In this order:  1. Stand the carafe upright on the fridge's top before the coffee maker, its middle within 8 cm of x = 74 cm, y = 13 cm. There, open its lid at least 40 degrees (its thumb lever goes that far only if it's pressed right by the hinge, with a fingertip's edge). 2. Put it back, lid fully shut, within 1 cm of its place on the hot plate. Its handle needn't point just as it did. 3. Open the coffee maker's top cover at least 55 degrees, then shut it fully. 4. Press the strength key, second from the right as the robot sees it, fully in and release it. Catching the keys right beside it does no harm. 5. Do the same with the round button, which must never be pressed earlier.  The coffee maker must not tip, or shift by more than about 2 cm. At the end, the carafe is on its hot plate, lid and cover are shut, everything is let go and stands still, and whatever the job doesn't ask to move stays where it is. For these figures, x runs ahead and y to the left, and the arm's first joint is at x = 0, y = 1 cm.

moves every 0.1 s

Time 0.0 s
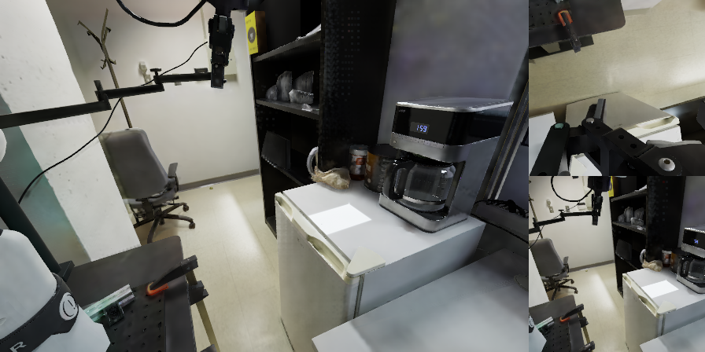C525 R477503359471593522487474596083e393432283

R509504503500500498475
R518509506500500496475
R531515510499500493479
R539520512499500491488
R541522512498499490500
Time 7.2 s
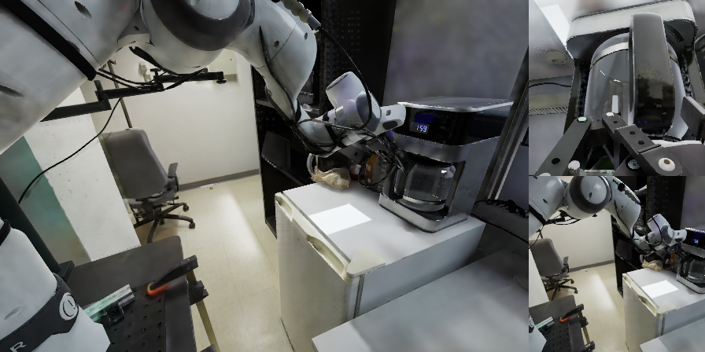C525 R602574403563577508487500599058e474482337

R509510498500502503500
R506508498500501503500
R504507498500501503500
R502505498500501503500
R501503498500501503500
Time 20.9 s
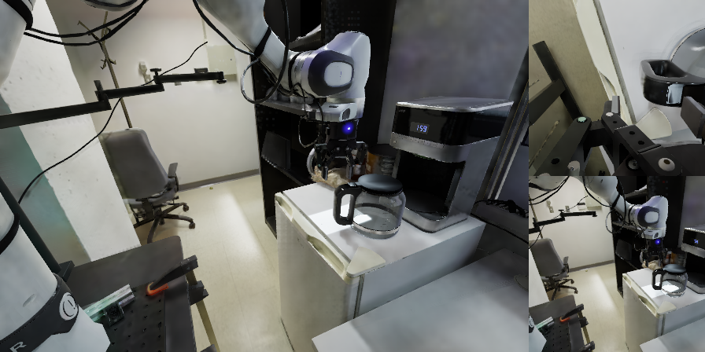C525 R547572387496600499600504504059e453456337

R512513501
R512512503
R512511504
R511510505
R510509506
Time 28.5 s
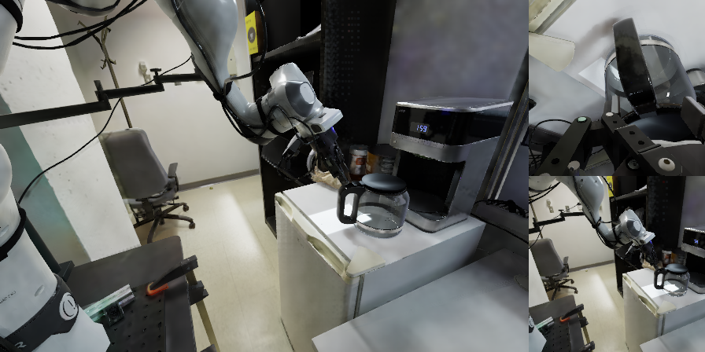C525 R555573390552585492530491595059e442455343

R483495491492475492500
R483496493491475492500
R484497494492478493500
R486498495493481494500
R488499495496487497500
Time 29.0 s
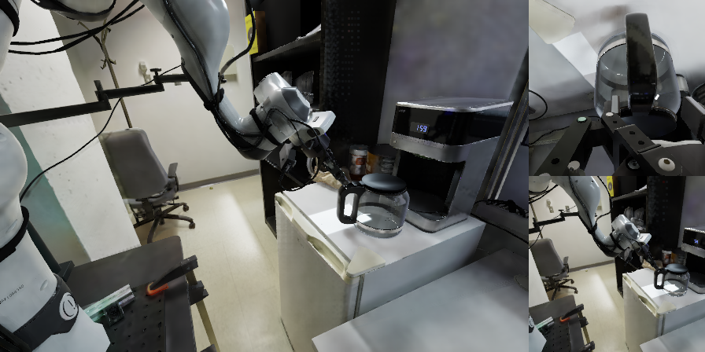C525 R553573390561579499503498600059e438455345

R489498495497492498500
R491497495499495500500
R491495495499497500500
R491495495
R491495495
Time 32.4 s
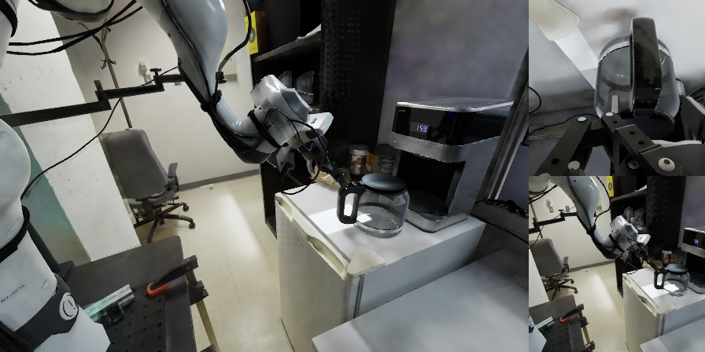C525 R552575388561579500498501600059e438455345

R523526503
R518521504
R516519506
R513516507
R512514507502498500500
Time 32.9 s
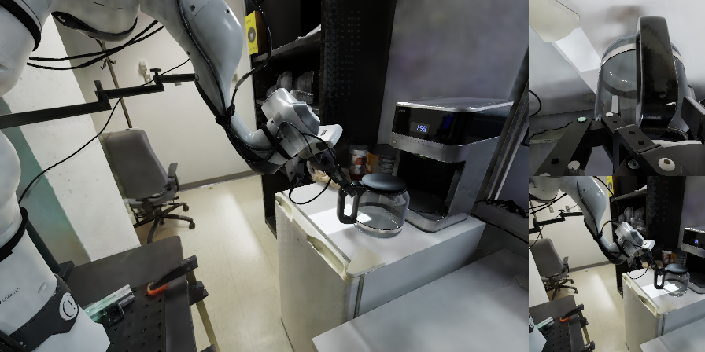C525 R558582388561579499499502600059e443462349

R511512507503498500500
R510510506503498500500
R509508505502498500500
R508508505
R508507506
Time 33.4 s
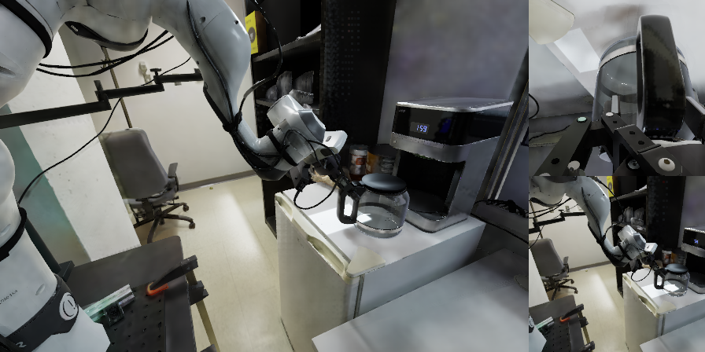C525 R561586388561579499499502600059e446465350

R508507506502498499500
R506505505502498499500
R504503505502498500500
R503501504502498500500
R503499504502498500500
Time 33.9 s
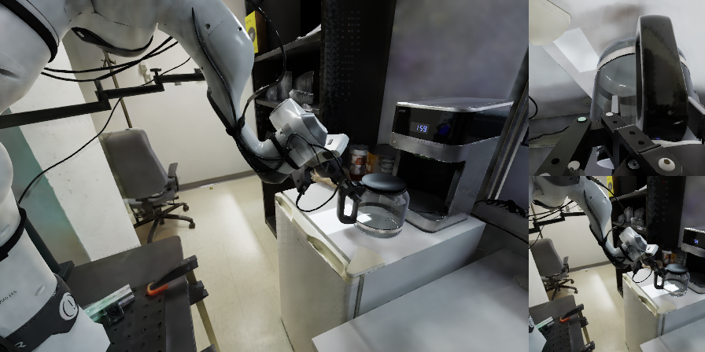C525 R562588388561579499499502600059e447467351

R502499504502498500500
R501499504502498500500
R500500503
hold
hold
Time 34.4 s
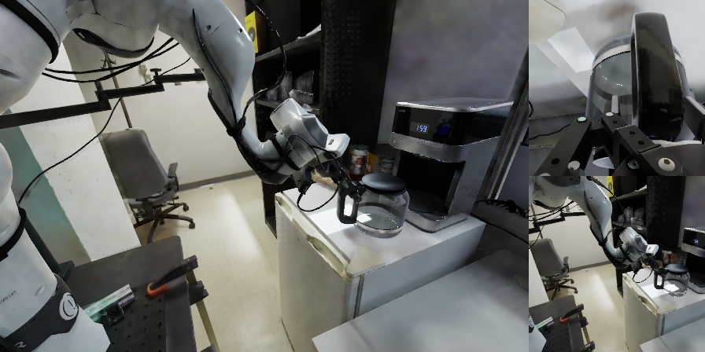C525 R563588389561579501498500600059e448468351

hold
hold
hold
hold
R500499499500500500460
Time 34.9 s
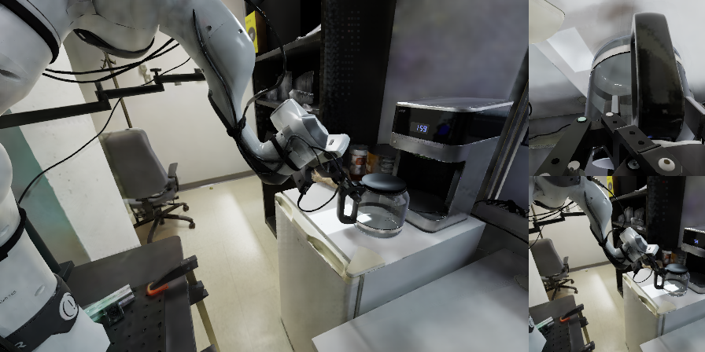C525 R563588389561579502497500600057e448468351

R500499499500500500460
R500499499500500500460
R500499499500500500460
R500499499500500500464
R499499499500500500469
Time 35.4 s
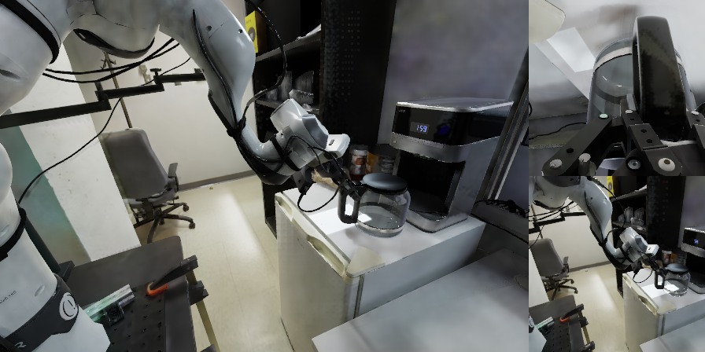C525 R563588389561579502497500600031e448468351

R499499499500500500469
R499499499500500500469
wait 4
R499489499
R499479498500499500490
R501467495500494500490
R503455494500489500490
R505453493501487500490
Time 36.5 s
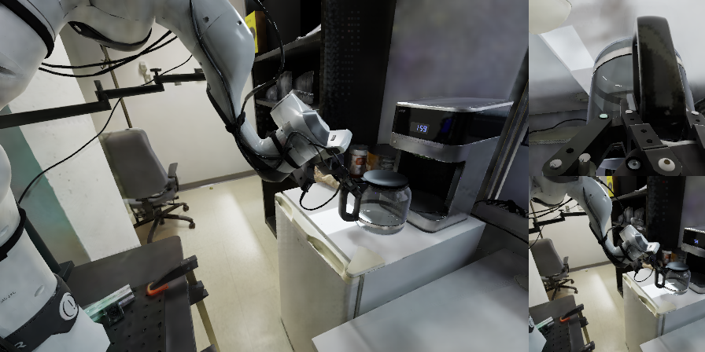C525 R563583388561579504492501600031e448465348

R505455493501487500490
R502467496501490500490
R499477501501493500490
R497485505501496500490
R496490508501497500490
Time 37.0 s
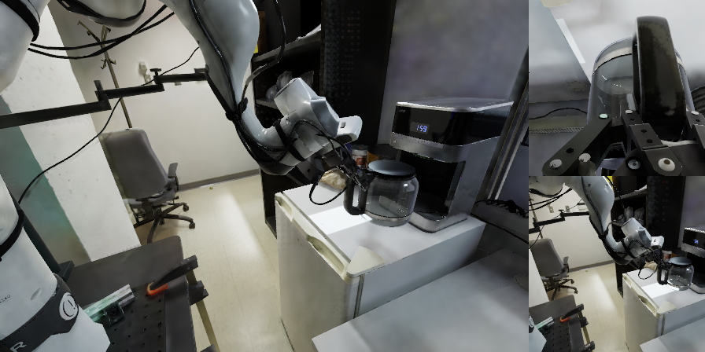C525 R565576384560579509484501599031e450458342

R497490508
R499489507
R501488505
R502490503
R502494501
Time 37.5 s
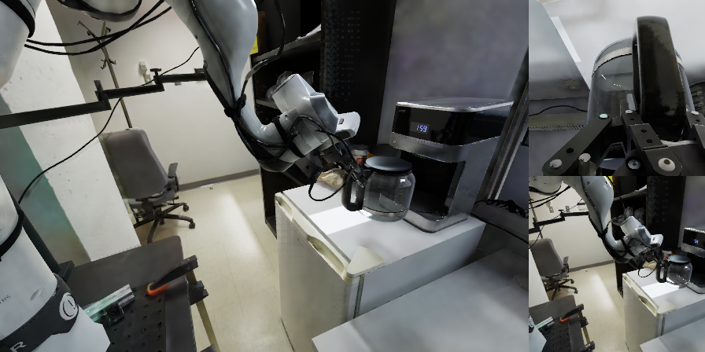C525 R564574387560579512481500598031e449457340

hold
R500502499
R500504499
R500504500
R500503500
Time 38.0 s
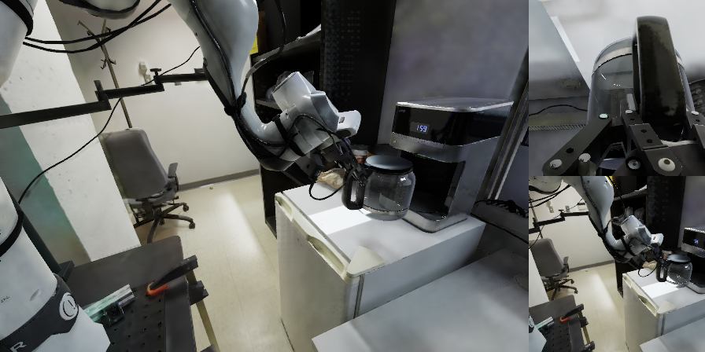C525 R564573386560579512481499598031e449456340

R501502499
R501502499
R501502499
R501501500
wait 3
R511501505
R520501508
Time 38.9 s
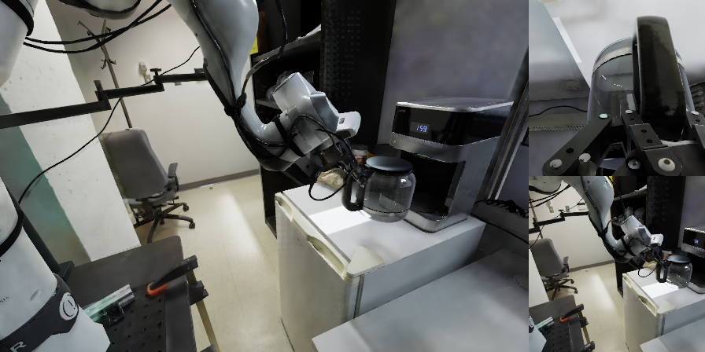C525 R564574386560579511482500598031e450457339

R532500513
R541500516
R547500518
R548501519
R548502521
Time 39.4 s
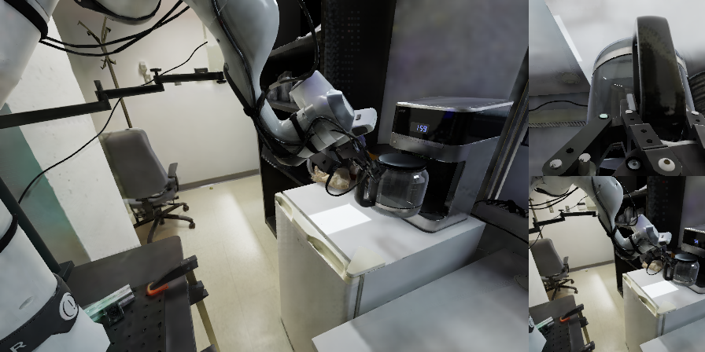C525 R576573390560579510483501598031e459461337

R548503522
R548503523
R549502523
R538502519
R534502518
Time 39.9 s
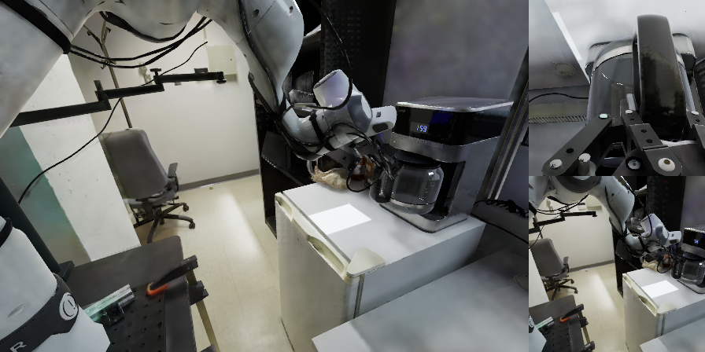C525 R590574395560579510483501599031e468469335

R531502517
R525502515
R524501514
R523501513
R522501513
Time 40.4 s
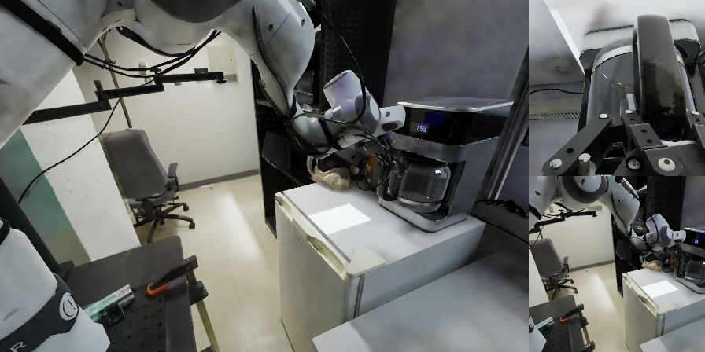C525 R596574397560579510483501599031e472475335

R521502512
R519502512
R516504510
R513507509
R510509508
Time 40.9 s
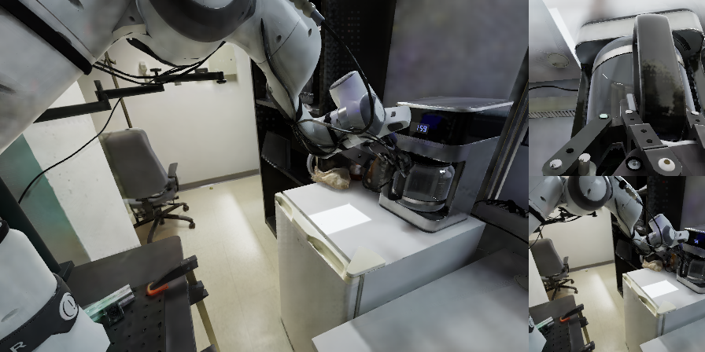C525 R601575399560579510483501599031e474479335

R507510507
R506507507
R505507506
R504506505
R503506505
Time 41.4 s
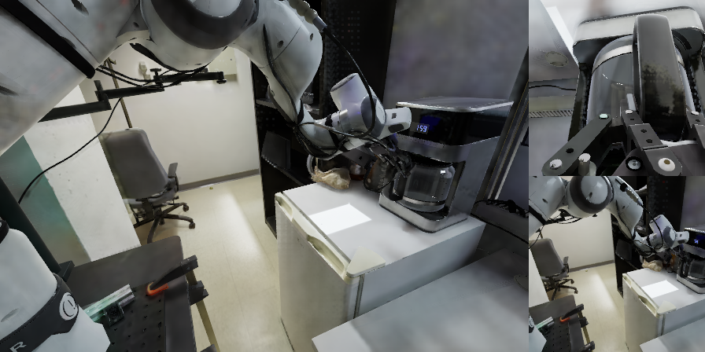C525 R602576399561579510483501598031e475481335

R503506505
R503506505
R502506504
R501506503
R500505502
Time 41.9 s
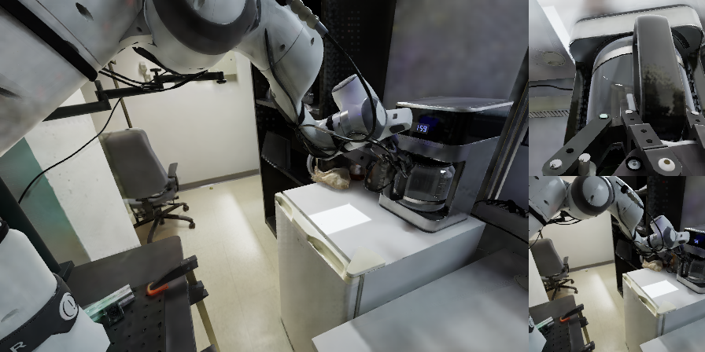C525 R603576400561579511482500598031e475483335

R499504501
R499504500
R498504500
R498504500
R498504500499500500528
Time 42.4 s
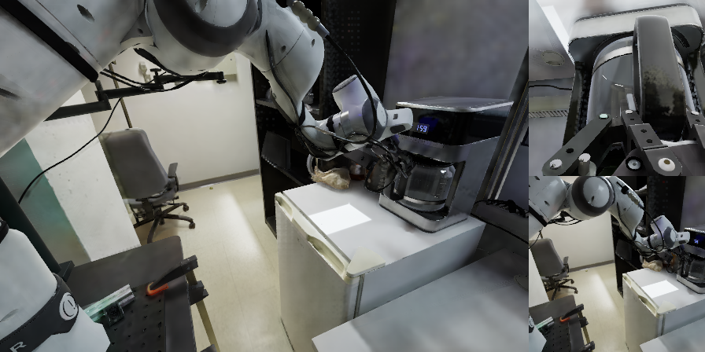C525 R603576401561579511482500598031e476483335

R498504500499500500528
R498504500499500500528
R498502500500500500519
R499499500500500500511
R500496499
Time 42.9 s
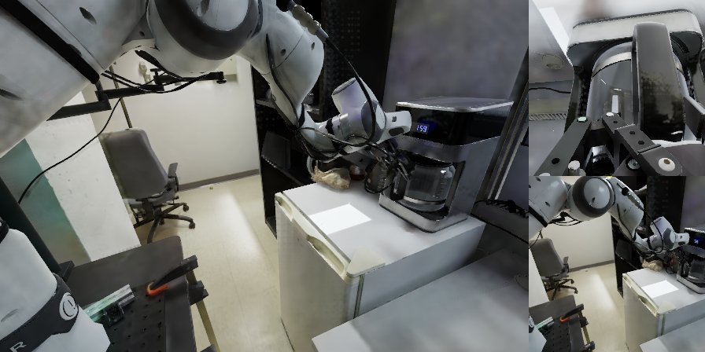C525 R602578401560579511482500598058e476484335

R500496499
R500497499
R500498498
R499498498
R499498498
R499498498
R499498498
R493490497
R486482495
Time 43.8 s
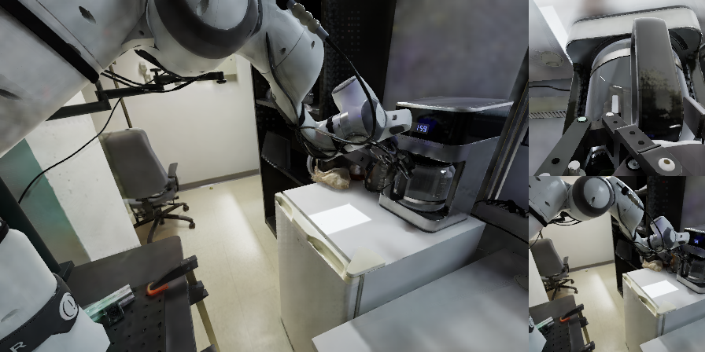C525 R603577401561579511482500598058e475482335

R477473494
R470466492
R467461491500500498460
R467458489500500497460
R474450485502499492460
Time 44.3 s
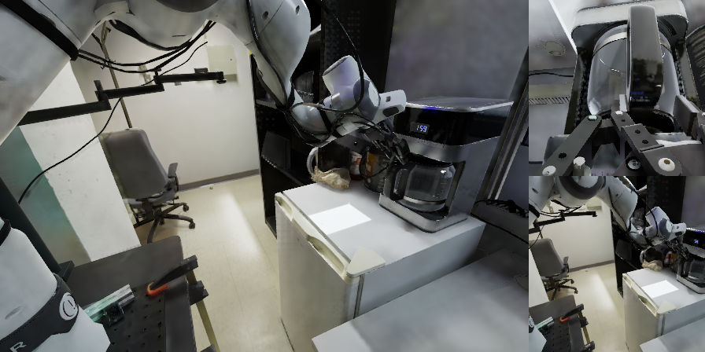C525 R597563401563576512480500598041e469471335

R480443482503498488460
R485441480504497485464
R487443480504497485474
R490451484504497487483
R493458489504497489492
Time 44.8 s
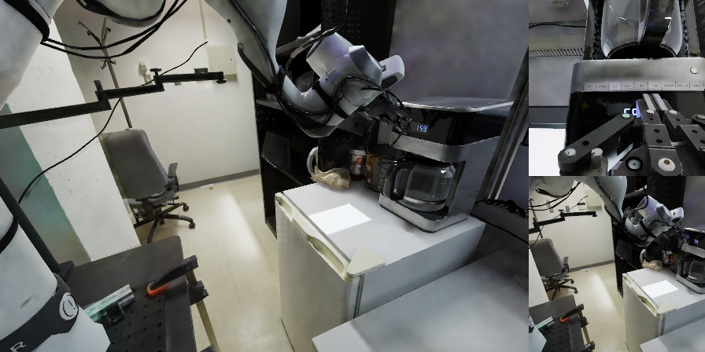C525 R596540395577562518476501597000e458460336

R501470497503498493500
R509479503502499496500
R510489506
R512492507
R511496506
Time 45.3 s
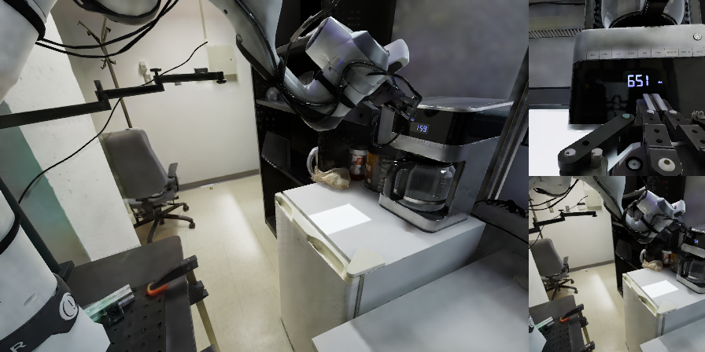C525 R598532395580557521475499597000e456459336

R511497506
R511498506
R509499506
R507500505
R505502504
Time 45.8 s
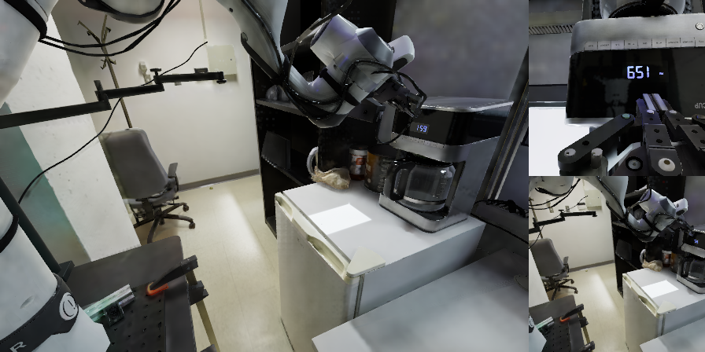C525 R601530396580557521475499597000e458459335

R503503503
R503504503
R503504503
R503503503
R503502502
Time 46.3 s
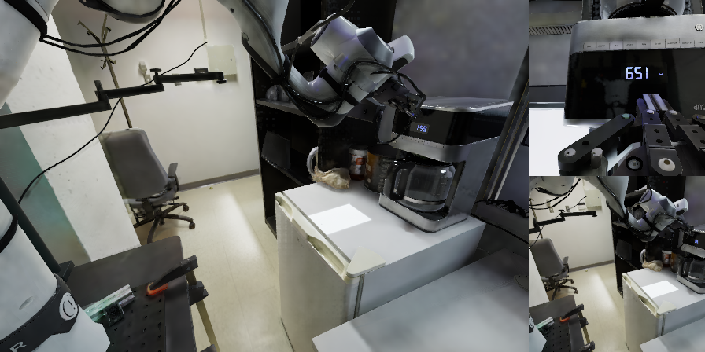C525 R601531396579557520475500597000e459459335

R503502501
R502501501
hold
hold
hold
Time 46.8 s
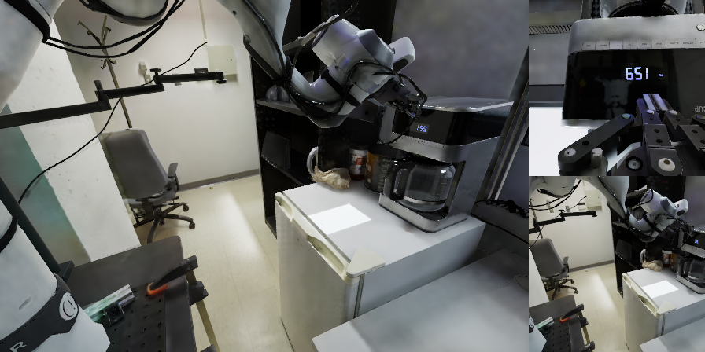C525 R602531397579557520475500597000e460460335

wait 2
R501500499
R504501499
R506501500
R507500501
R507500502
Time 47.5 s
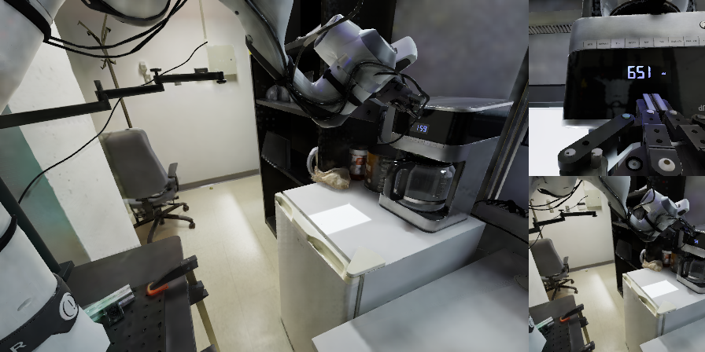C525 R603531397579557520475500597000e461461334

R506499503
R506498503
R505497503
R504495503
R503493502
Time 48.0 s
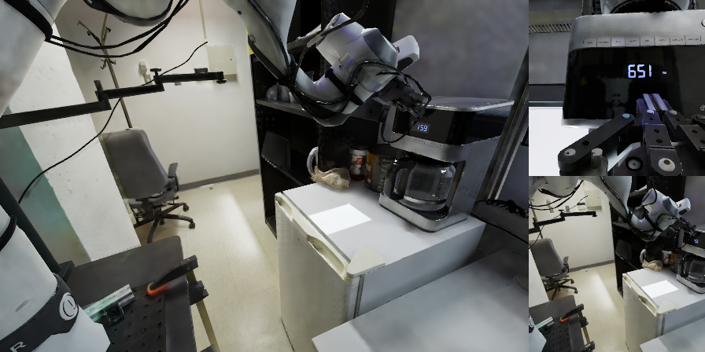C525 R604531397579558520475500597000e462461334

R502492502
R501490502
R501488501
R500485501
R501482501
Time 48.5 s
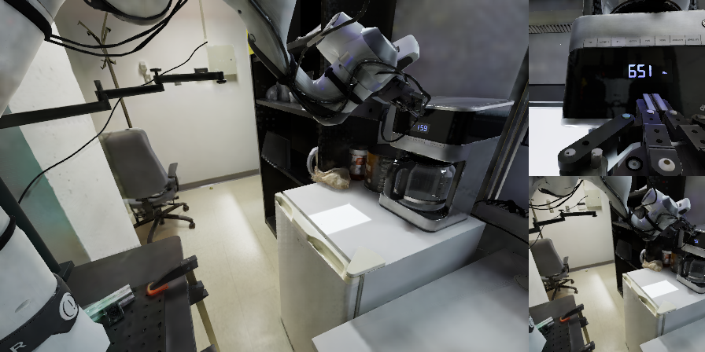C525 R604531397579558520475501597000e462461333

R501479502
R502477502
R503476501
R504476502
R505477502
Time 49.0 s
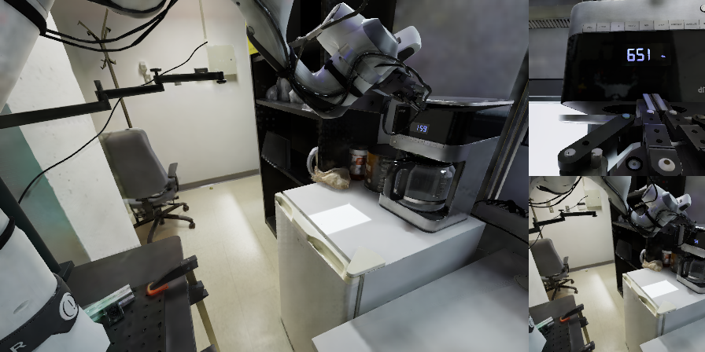C525 R604526397579557520475501597000e461459332

R504483501
R502490501
R501494501
R501496502
R500500500500500500500
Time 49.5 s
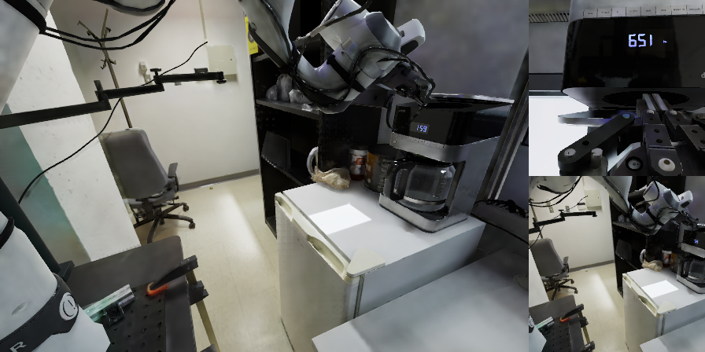C525 R606524398580557520475501597000e462459331

hold
hold
hold
hold
hold
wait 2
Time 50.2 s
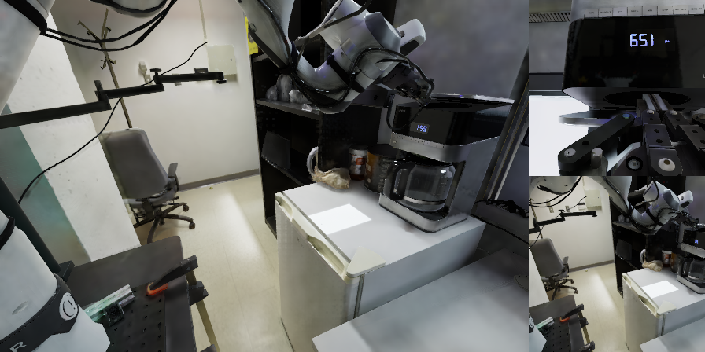C525 R606524397580557519475502597000e462460331

hold
hold
hold
hold
R501493502
R504485504502499500500
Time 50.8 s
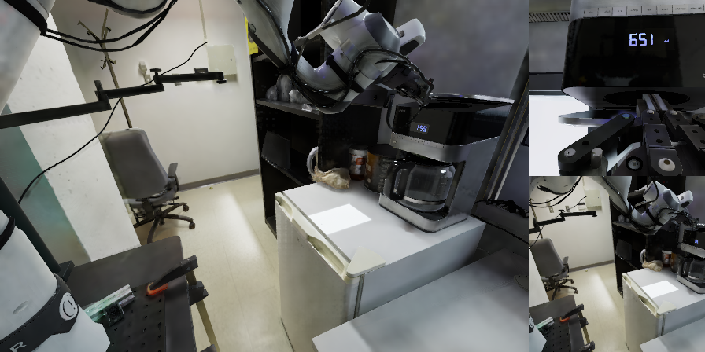C525 R606523398580557520475502597000e462460331

R508475506
R511466507502499499500
R516456506502500497500
R519450506502501496500
R523450507501502495500
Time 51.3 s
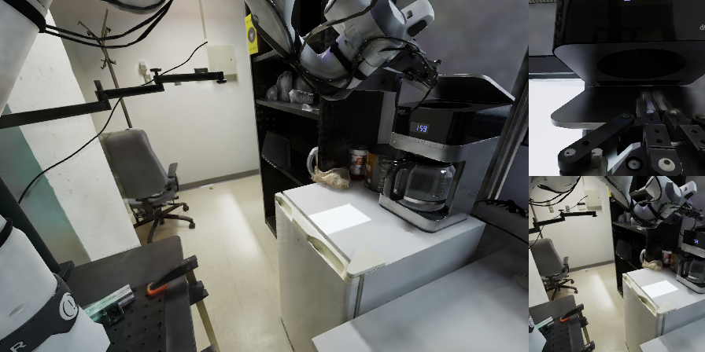C525 R610512400582553523473499596000e464460330

R525451508501502495500
R530454510501501494500
R536458512501501494500
R541464513501501494500
R544468514502501494500
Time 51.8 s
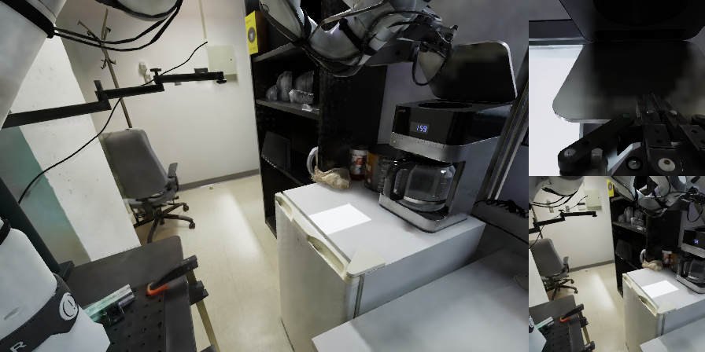C525 R618495404585547524473500596000e467464329

R540475513502501495500
R536481511501502496500
R527489507501502497500
R519493504
R513496501
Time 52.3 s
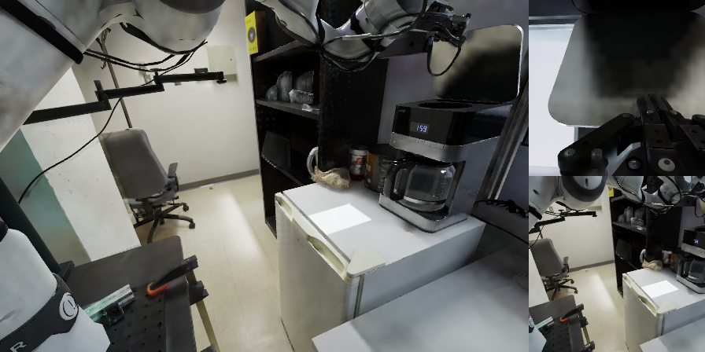C525 R626490407587542524473500596000e475475330

R510497498
R508497497
R507497496
R505497497
R504496498
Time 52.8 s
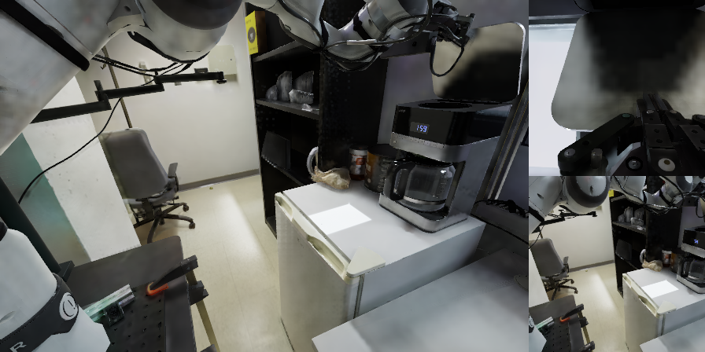C525 R628490407587543523474500597000e476478330

R502496500
R500497501
R499499501
hold
hold
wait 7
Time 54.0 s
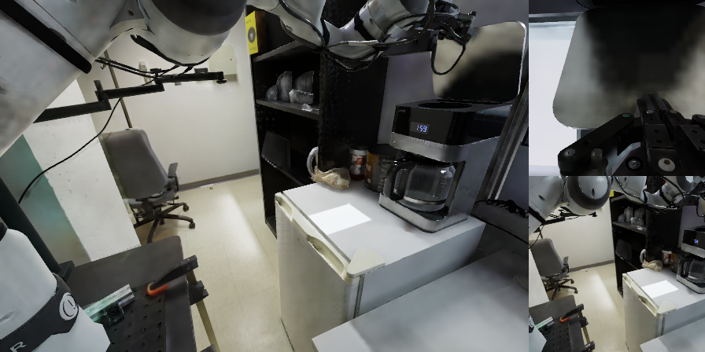C525 R629489407588542523475500597000e477479330

hold
hold
hold
R492506496500500501500
R484511493499500502500
R474519489499500504500
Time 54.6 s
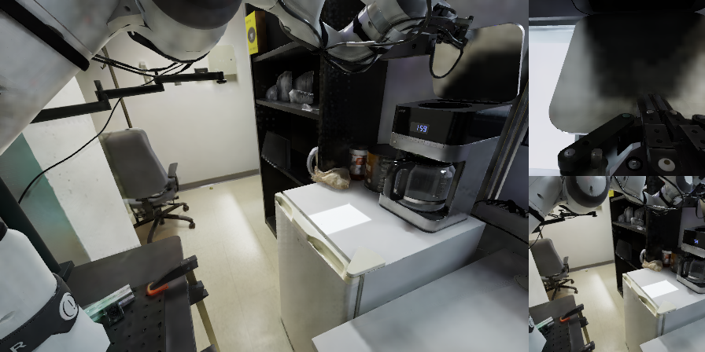C525 R627492407587543524474500596000e476476330

R465524484499501506500
R468519485500501505500
R466524483500501506500
R466528483500501507500
R470525484500501506500
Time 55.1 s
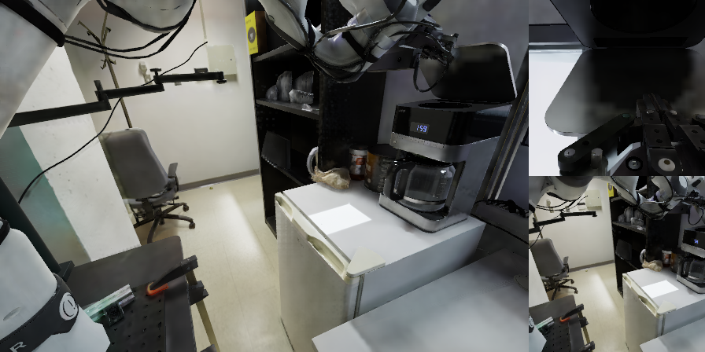C525 R619500404585548523474501596000e469466330

R471529485500501506500
R472532486500501506500
R477525489500501504500
R479525490500501504500
R480525491501501504500
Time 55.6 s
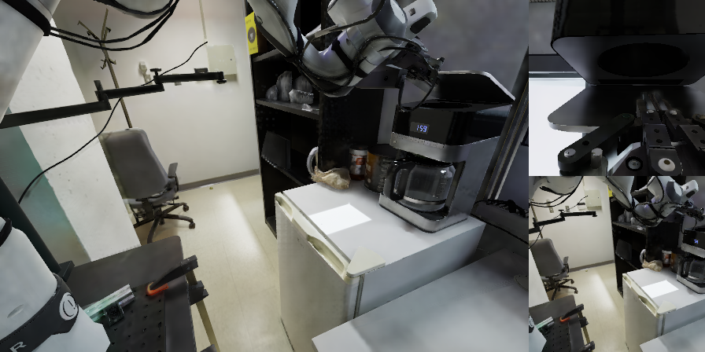C525 R611514400581555521474501597000e464461330

R482523492501501504500
R483521492
R485515493
R486512494
R485509494
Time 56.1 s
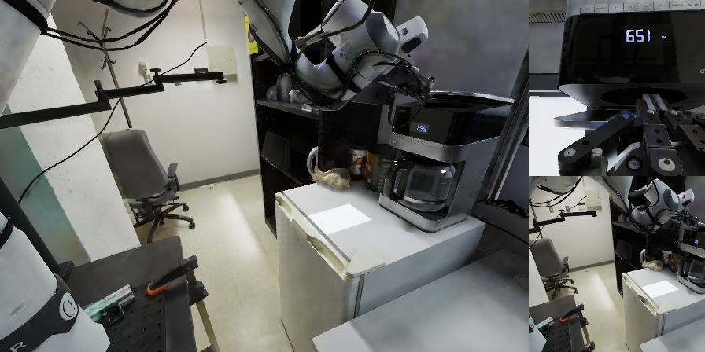C525 R606524398579558521474501597000e462460331

R484507494
R483506494
R482504494
R482506492
R482509490
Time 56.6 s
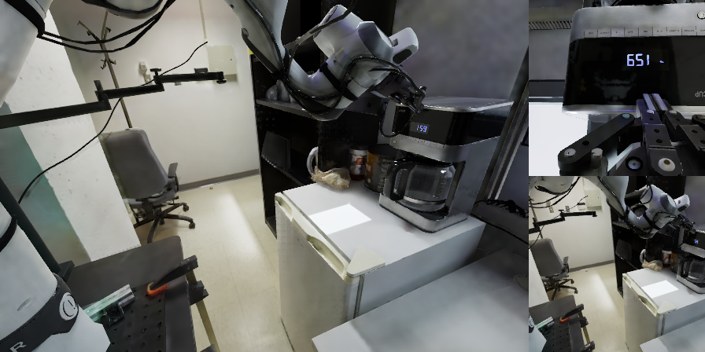C525 R602528396579557520474501597000e459459334

R483517487
R485523484501500501500
R492531480501500503500
R499536478500500504500
R506536478500500505500
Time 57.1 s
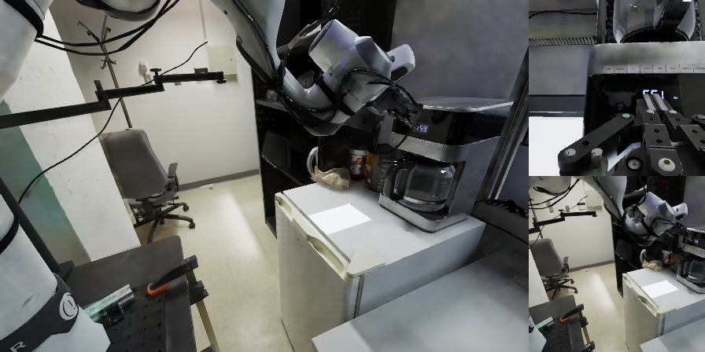C525 R598538389578560519475501597000e457458335

R510533481501499504500
R511528485501498504500
R509518492
R510513498
R511509502500498500500
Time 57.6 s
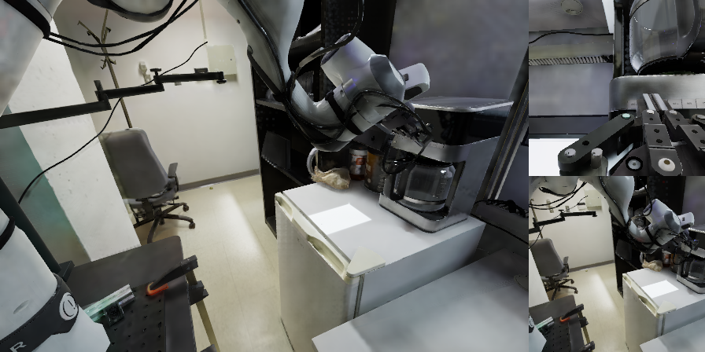C525 R600547382574564519476500597000e463460331

R513509504
R514509504
R513506504
R514504506
R515502508
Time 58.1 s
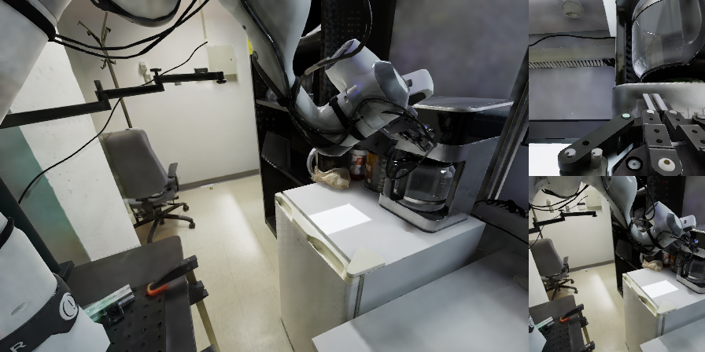C525 R601550381574565519476500597000e465462331

R517502509
R518503509
R516503507
R514502506
R511501505
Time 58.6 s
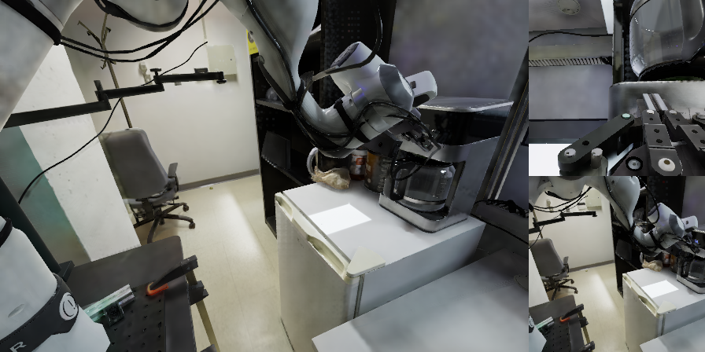C525 R604551383574564520475499597000e467464330

R510500504
R509500504
R508500504
R507501503
R505501502
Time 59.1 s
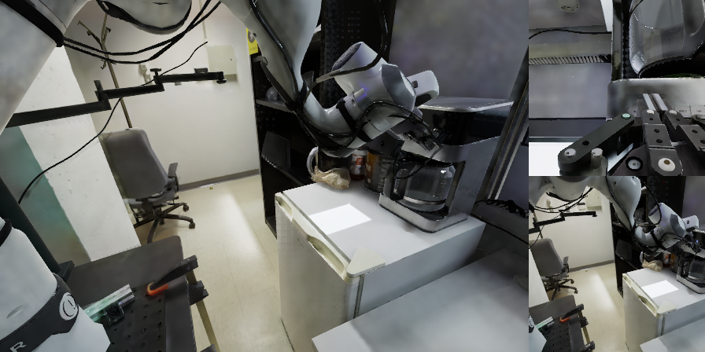C525 R605550384574564520475500597000e468465330

R503501501
hold
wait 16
R501499500
R502499501
R503499502
